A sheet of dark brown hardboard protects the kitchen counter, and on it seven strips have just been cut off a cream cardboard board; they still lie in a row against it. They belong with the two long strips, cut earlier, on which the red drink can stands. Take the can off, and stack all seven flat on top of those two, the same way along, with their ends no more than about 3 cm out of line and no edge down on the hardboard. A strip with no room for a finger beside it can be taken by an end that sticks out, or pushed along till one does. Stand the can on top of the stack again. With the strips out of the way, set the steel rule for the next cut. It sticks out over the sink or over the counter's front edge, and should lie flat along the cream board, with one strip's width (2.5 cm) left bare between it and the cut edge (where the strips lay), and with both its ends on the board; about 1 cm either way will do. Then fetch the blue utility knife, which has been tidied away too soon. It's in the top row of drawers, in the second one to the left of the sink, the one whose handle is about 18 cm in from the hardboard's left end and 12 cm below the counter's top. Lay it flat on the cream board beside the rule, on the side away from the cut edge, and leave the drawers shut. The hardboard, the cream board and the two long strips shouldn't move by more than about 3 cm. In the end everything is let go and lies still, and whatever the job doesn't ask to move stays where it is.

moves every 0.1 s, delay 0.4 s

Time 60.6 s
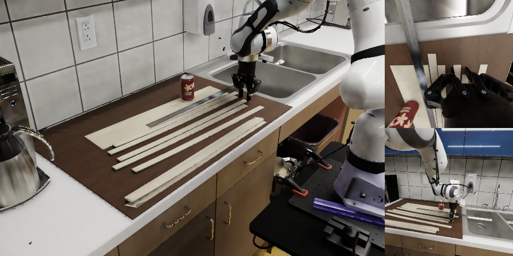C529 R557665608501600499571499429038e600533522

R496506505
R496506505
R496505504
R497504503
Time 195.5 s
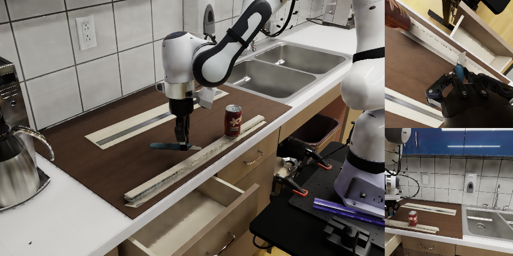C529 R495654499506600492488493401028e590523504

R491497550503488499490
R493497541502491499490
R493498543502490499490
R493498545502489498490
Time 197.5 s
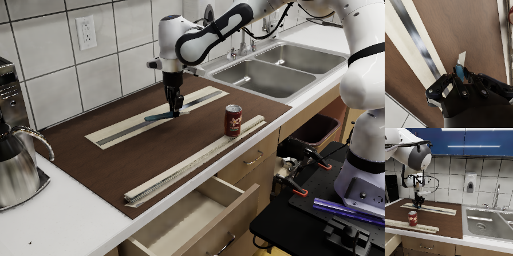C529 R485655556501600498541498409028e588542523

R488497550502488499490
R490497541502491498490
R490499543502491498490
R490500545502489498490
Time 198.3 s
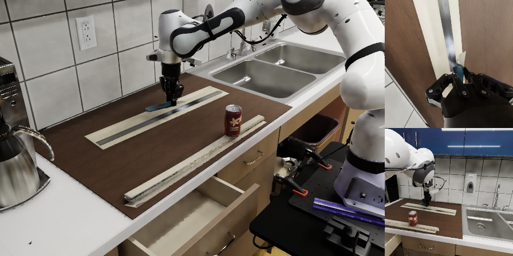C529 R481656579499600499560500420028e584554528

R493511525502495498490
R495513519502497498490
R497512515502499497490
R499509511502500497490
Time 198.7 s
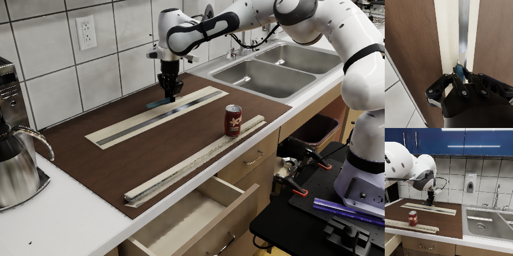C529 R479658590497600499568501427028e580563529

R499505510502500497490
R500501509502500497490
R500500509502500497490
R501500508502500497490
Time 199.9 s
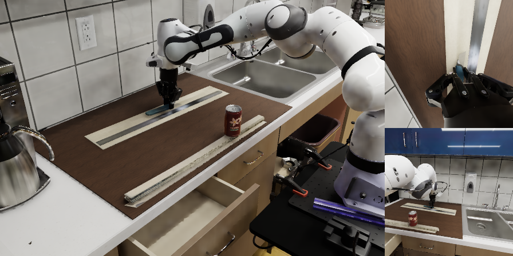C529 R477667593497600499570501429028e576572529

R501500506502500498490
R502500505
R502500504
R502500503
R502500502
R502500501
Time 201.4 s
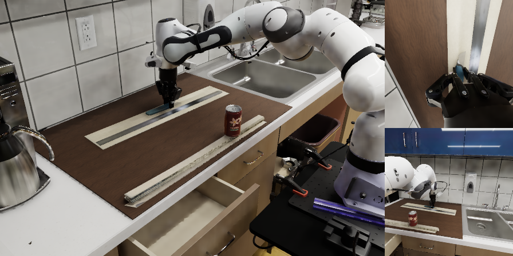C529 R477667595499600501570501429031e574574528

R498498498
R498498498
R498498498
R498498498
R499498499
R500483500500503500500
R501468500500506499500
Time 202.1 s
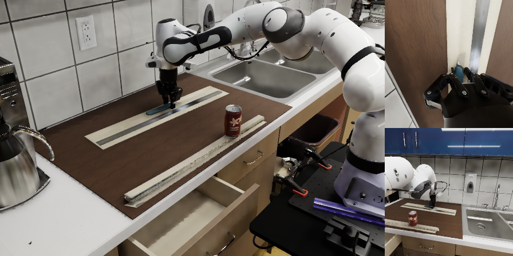C529 R478667595500600501570501429039e574574528

R503462486500509499500
R506462471500511498500
R509468459499512497500
R515480449499511497500
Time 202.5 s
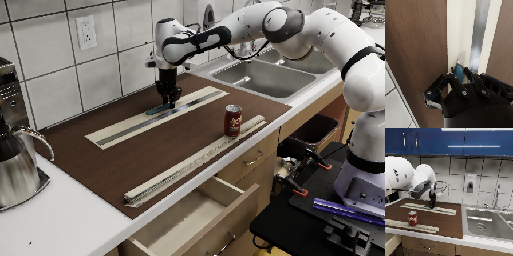C529 R477666595500600502570501429039e574573528

R520490445499511497500
R522497443499511498500
R521500455499509499500
R521500455499508499500
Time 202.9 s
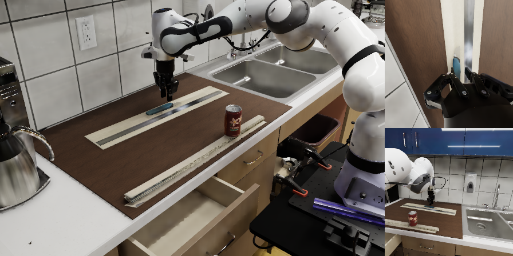C529 R475655589501600504563502422039e576563526

R520499453499509500500
R520498448499510500500
R518497456499509500500
R519497455500509500500
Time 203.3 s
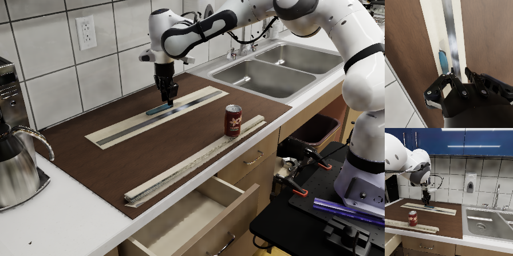C529 R478655576505600504557501418039e579553524

R519496454500509500500
R519497449500510500500
R518497458500509500500
R518497457500509500500
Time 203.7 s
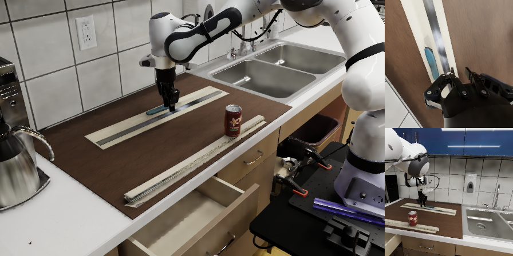C529 R480655565506600504552500415039e581547522

R518497455500510500500
R518497450500511500500
R516497458500509500500
R516496457501509499500
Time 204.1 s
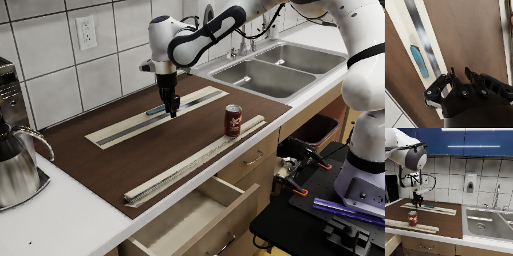C529 R482655553508600505547501411039e583541519

R516496455501510499500
R517497450501510499500
R515497459501509500500
R516497459501509500500
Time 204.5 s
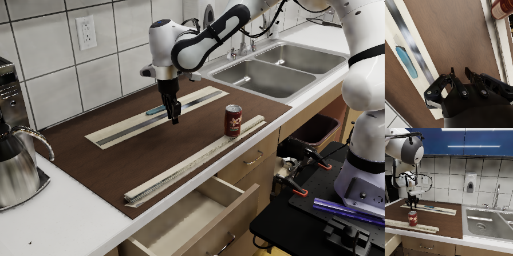C529 R485655541509599504540500408039e583536515

R517496457501510500500
R518497452501511500500
R516497461501509500500
R516497459501509500500
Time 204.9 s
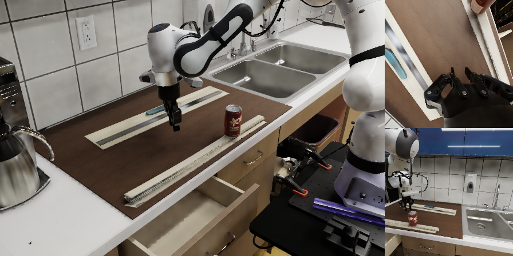C529 R487655529511599505534501406039e583532511

R516496458501510500500
R517497453501511499500
R516497461501509499500
R516497460501509500500
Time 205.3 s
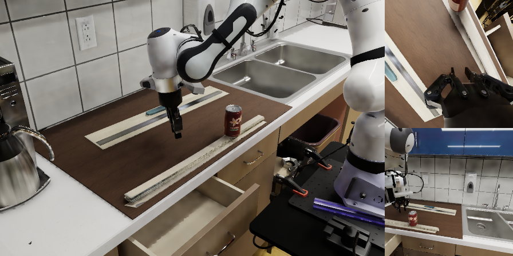C529 R489655517512599505528501404039e583528506

R516497458501510500500
R517497454501511500500
R516497463501509500500
R516497462501509499500
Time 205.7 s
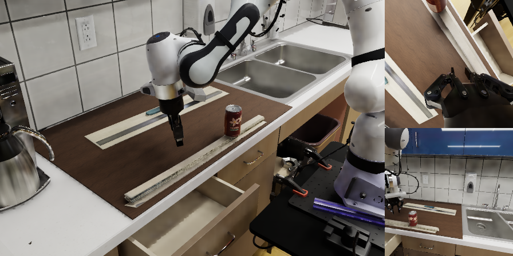C529 R491655505514599505522502402039e583525502

R516498460501510499500
R517498455501511499500
R516498463501510500500
R518499462501510500500
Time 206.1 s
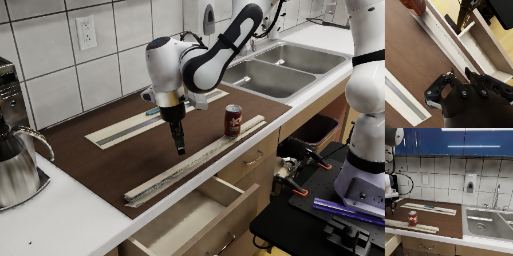C529 R493654492516599505515502401039e582523497

R520500462501510499500
R522502457501511499500
R519502465501509500500
R521503465502510500500
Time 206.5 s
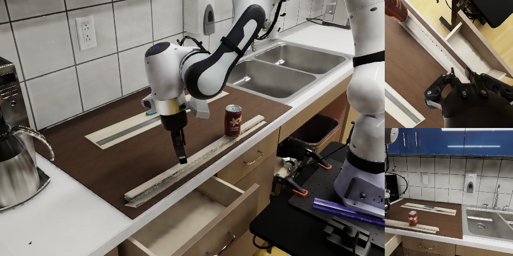C529 R495654481517598504509503400039e581522493

R523505464502511500500
R526506460502511499500
R523505468501509499500
R524506468501510499500
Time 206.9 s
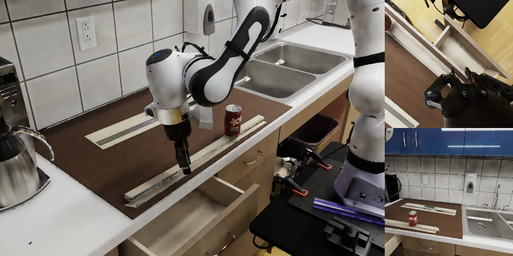C529 R498655470519598504502503400039e580521489

R526508467501511500500
R529510463501512500500
R526508471501509500500
R527508470502509499500
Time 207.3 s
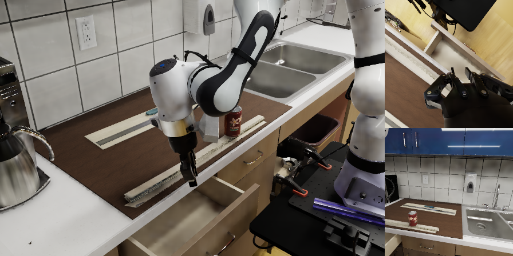C529 R503658459521598504495505400039e579520486

R527508469502510499500
R529510464502512499500
R525508471501510500500
R526510470501510500500
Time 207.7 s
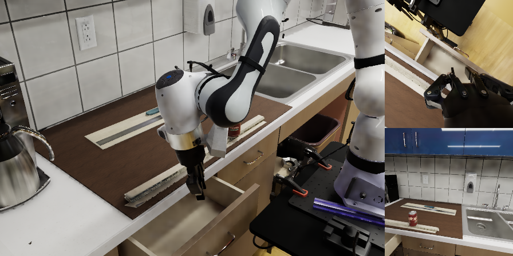C529 R509661448523597503488506401039e578520483

R527512470501511499500
R529515466501512499500
R524513472500510499500
R523521474501510499500
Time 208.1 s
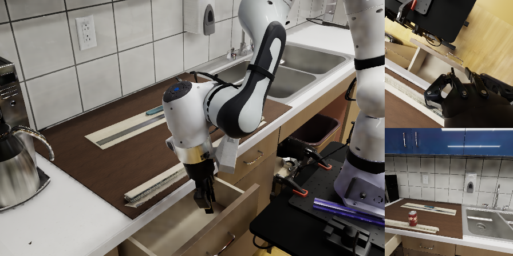C529 R515664437524597503482507402039e576520479

R522529476502511500500
R520530480502511500500
R517538485506508503500
R513544491510505506500
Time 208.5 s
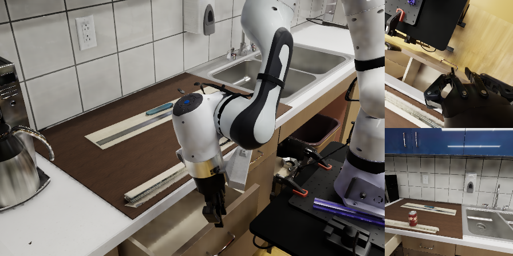C529 R521666429524597503476509403039e575521476

R509550498512504508500
R507552501513503508500
R503552503512503508500
R500553505512503508500
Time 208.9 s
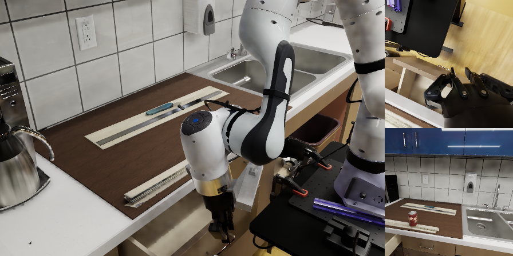C529 R525674423523597505469513406039e570524472

R498552505511503508500
R498552506510503508500
R496540506507503506500
R495530506505503505500
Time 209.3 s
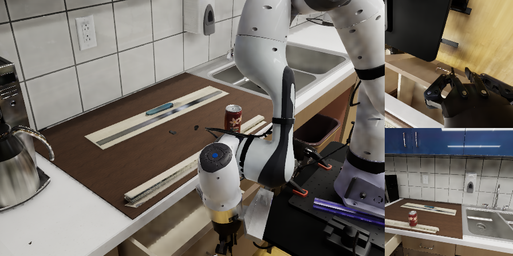C529 R527688424515597519468523408039e563530463

R492518507502503503500
R491510508500502502500
R492506509
R494505509
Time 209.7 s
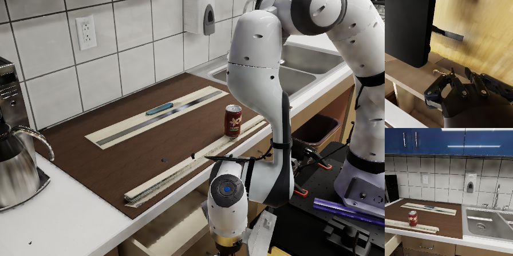C529 R526701426509595530465531411039e557538454

R492505513500501501500
R486505519
R478505528501501502500
R471505535501501503500
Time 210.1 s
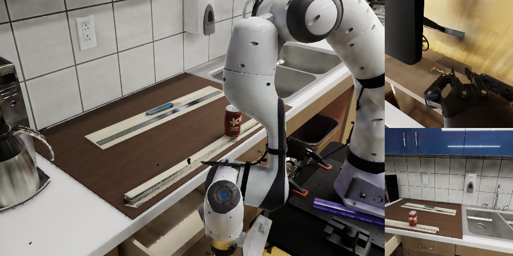C529 R523703428507595532464532412039e555541453

R467505540501500503500
R467505543501500503500
R467505543502500502500
R468505541502500502500
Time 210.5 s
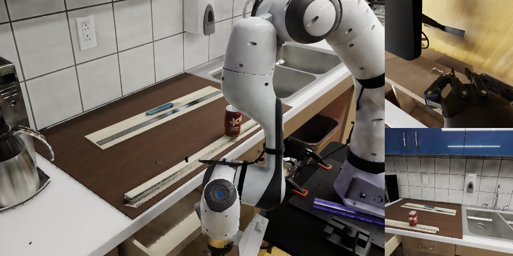C529 R520704431506594533462532413039e555541453

R470505538503499504500
R471505537504499505500
R473505536507499508500
R474506534508500510500
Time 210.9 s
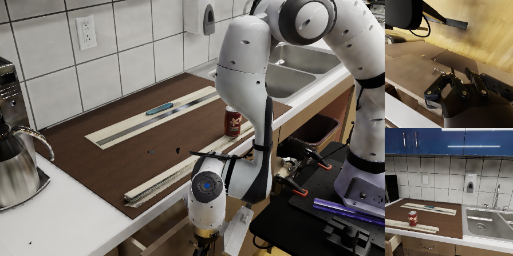C529 R510704441503594535461533414039e554542456

R482505525507501509500
R484505521506501508500
R486505518506502508500
R489504515505502507500
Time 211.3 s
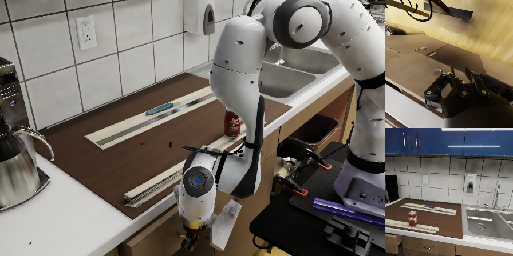C529 R502704451497592540460535415039e552544457

R489504515504501506500
R490504515504501505500
R492504513503501504500
R492503513503502504500
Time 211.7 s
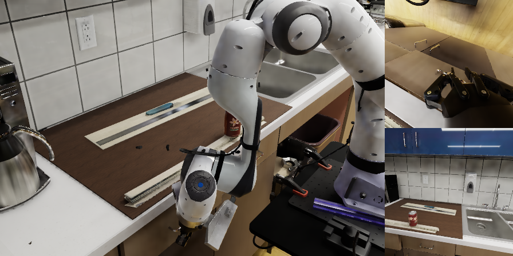C529 R496704457489588546457538418039e552545455

R492503513503502504500
R492503513503501503500
R492503514504501504500
R491503514504501504500
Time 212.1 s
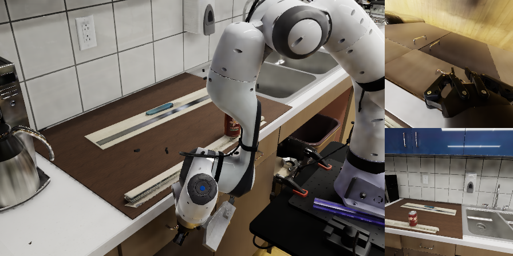C529 R494705458486587548456538419039e552546453

R492502514504501504500
R494502512504501503500
R496502510503501502500
R497502510502501502500
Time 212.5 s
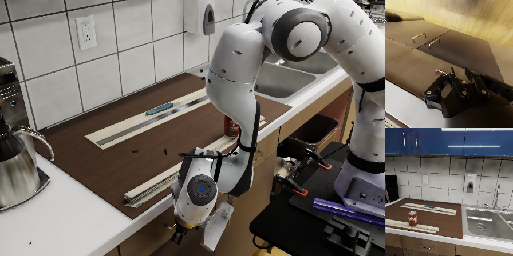C529 R493705460484586549455538419039e551547453

R497501510502501502500
R497501510
R497501509
R497500508
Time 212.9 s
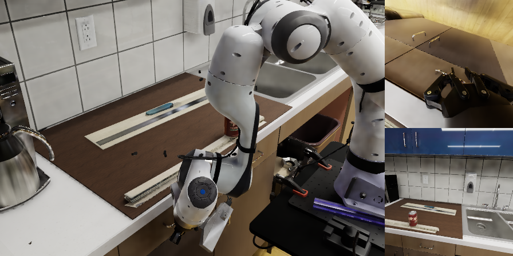C529 R492705461483585551455539420039e551548452

R497499507
R497498507
R497498507
R497498507
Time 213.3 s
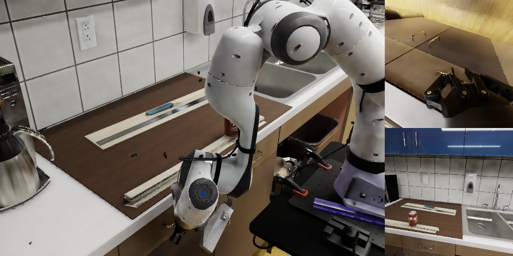C529 R492706461482584551454539420039e551548452

R503491501500501499500
R509485495499501497500
R518475487497501495500
R526466479495501493500
R534459473494500491500
R542457470493500490500
R548459470492500489500
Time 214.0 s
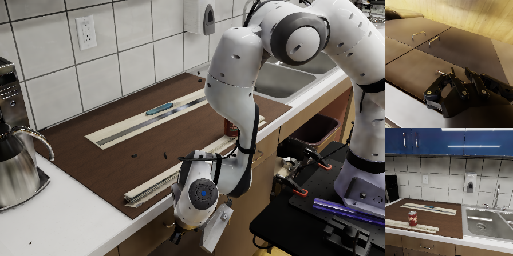C529 R492706461482584551454539420039e551548452

R552461471492500489500
R544472480494500491500
R535481488496500493500
R528490494497501494500
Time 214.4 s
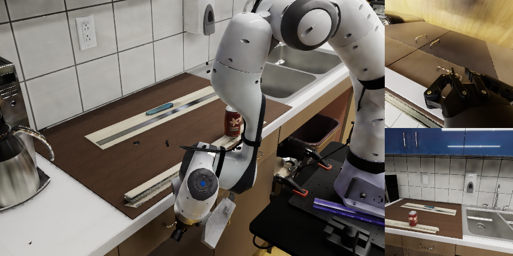C529 R494697454486587548455537419039e555541452

R524496496497501494500
R522498496497501494500
R520498495497500495500
R516497495498500496500
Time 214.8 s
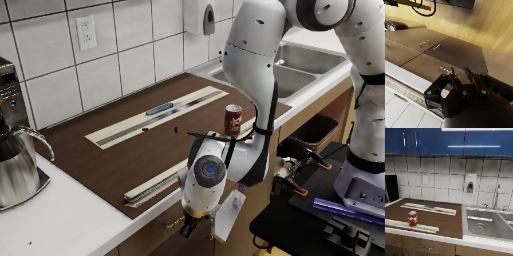C529 R501689449489589545457536417039e561533454

R510496497
R505496498
R501498500
hold
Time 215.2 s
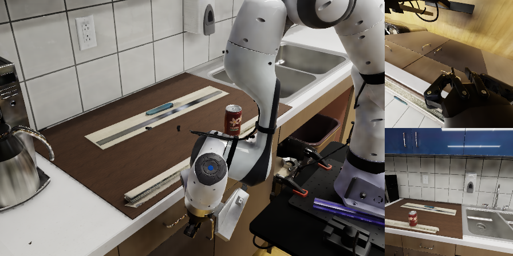C529 R504689449493590543458536417039e561532455

hold
hold
hold
hold
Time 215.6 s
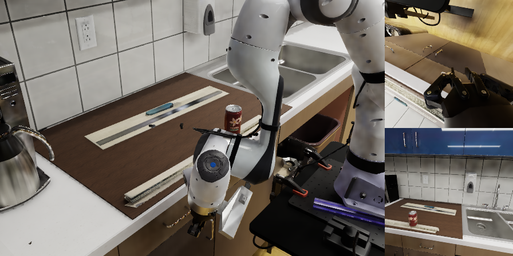C529 R506688448494590542458536417039e562531455

hold
R499502499
R499502499
R499502499
R499502499
R499502499
R499502499
R499502499
hold
R498501499
R498500499
R498500499
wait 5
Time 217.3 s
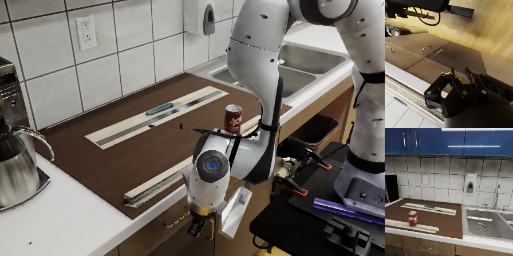C529 R506688448494590542458536417039e562531455

hold
hold
hold
hold
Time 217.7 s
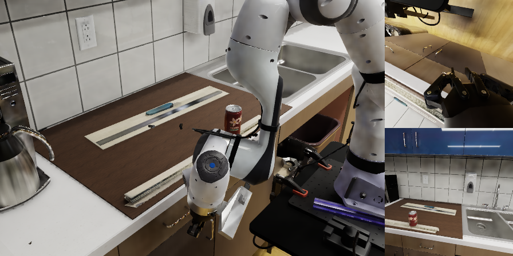C529 R506688448494590542458536417039e562531455

hold
hold
hold
hold
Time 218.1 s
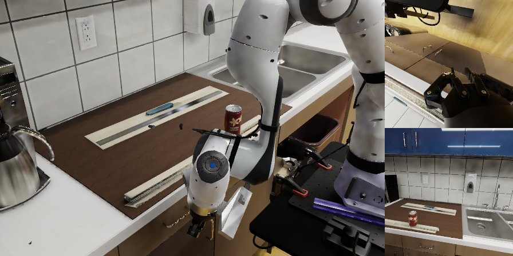C529 R506688448494590542458536417039e562531455

hold
hold
hold
hold
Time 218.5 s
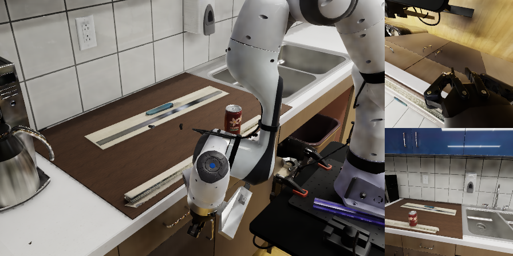C529 R506688448494590542458536417039e562531455

done
